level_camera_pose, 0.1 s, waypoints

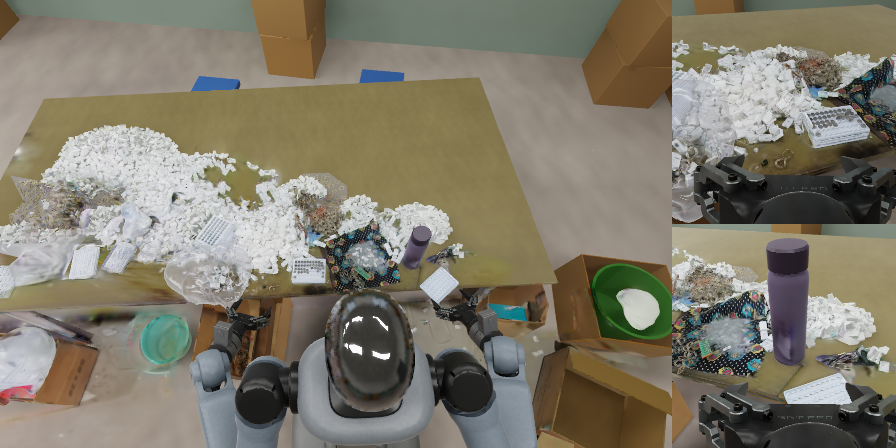R 344 1167 401, -27 58 77, 95 2 32, 103. L -293 1168 377, 21 58 79, 97 0 -26, 103. Camera 1325, -2 86 50, 100 2 0
R586792350473558577595502532103 L427792344521558579597500474103

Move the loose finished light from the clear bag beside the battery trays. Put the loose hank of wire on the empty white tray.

R583793351473558577595502532063 L426792345523559577596500472064
